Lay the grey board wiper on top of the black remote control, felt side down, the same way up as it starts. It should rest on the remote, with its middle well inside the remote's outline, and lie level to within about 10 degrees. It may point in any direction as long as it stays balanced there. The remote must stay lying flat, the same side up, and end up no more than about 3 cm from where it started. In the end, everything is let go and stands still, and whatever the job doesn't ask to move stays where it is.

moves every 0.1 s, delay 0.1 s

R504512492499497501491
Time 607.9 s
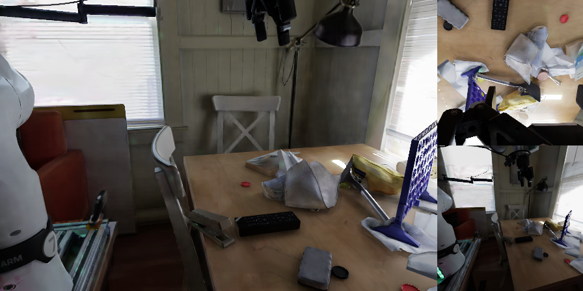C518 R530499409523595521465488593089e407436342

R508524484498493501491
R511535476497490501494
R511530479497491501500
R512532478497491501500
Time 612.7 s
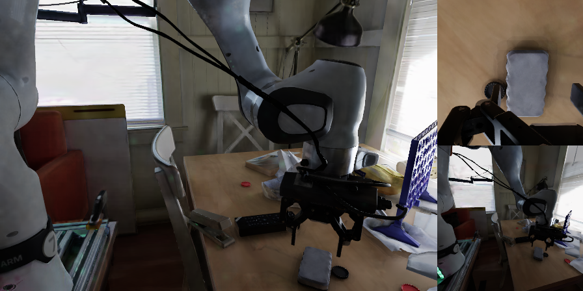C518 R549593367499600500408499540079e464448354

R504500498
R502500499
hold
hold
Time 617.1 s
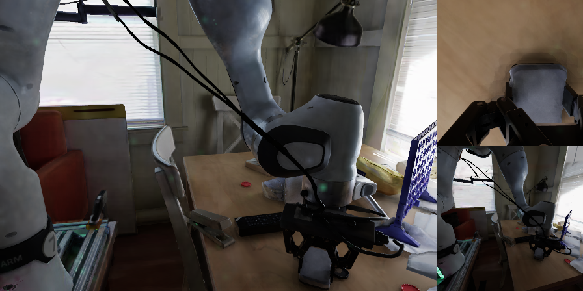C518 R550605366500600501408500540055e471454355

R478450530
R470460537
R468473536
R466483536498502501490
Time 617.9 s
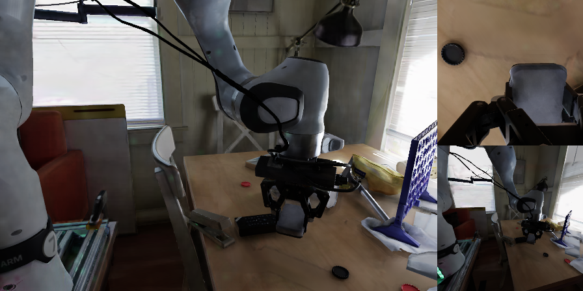C518 R540592388500600502408499539055e460447359

R476493529
R480493521
R483497515
R486500510
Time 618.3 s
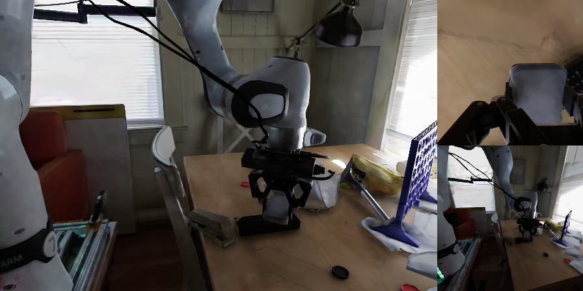C518 R535592397499600502408499539055e458446361

R488502508
R489503508
R491503508
R493504507
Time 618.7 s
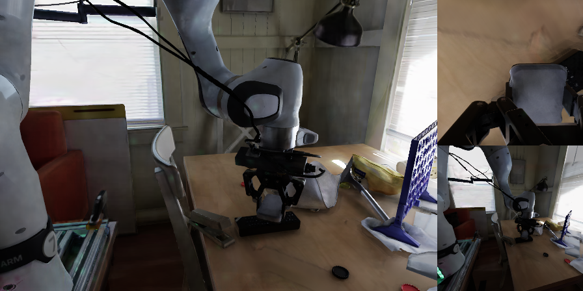C518 R532593400499600501408498539055e458446362

R494505507
R495506506
R495505506
R496504504
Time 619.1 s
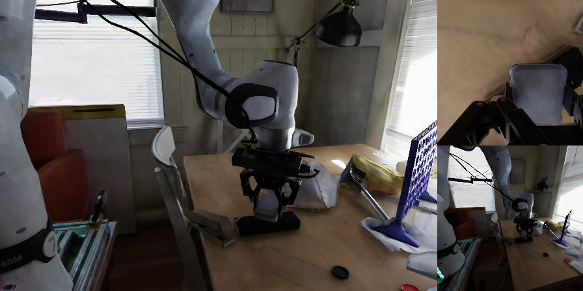C518 R531595402499600501408498540055e458447363

R497502503
R498500501
hold
hold
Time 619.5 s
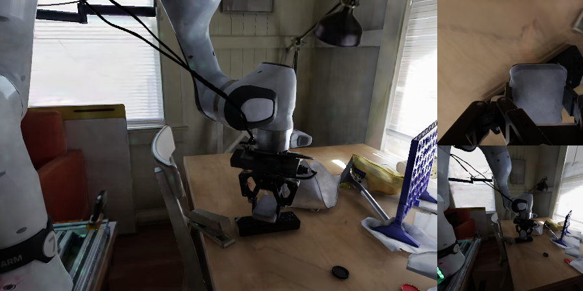C518 R530595403499600501408498540055e459447364

R499502501
R499505501
R499507501
R500509500
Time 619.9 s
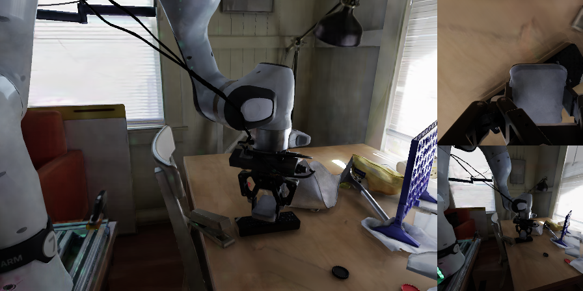C518 R530596403499600501408499540055e459447364

R500510499
R501510499
R501510499
R501510499
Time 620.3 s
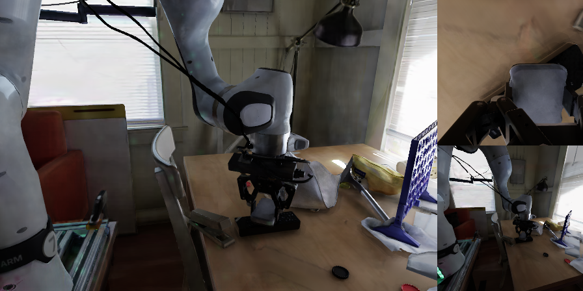C518 R529598404499600500409499540055e460448365

R502509499
R502506499
R502503499
R503501499
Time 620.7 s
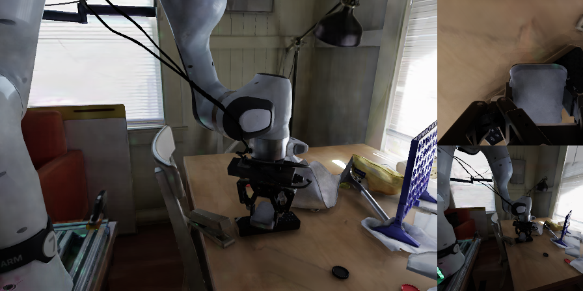C518 R529601404499600500409499540055e462449366

R503500499
R503500499
R503500499
R502501500
R502501500
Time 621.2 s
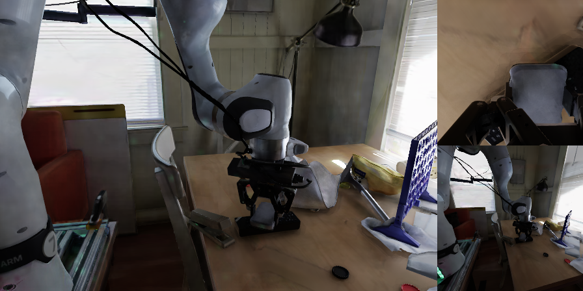C518 R529601403500600500409500541055e462449366

hold
R501501500500500500534
R500501500500500500534
R500500500500500500534
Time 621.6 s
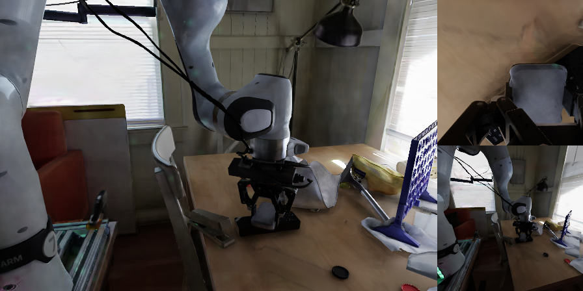C518 R530601403500600500409500541062e462450366

R500500500500500500526
R500499500500500500518
R500499500500500500509
hold
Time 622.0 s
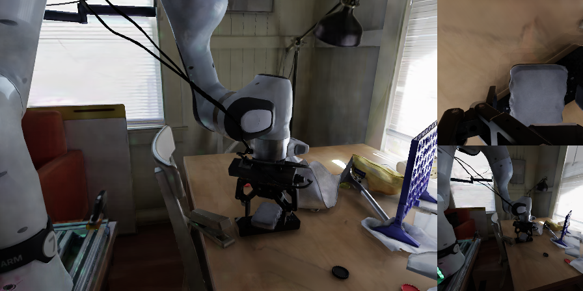C518 R530601403500600500409500541088e462450366

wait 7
R499481500
R499463500
R498446499
R496434498
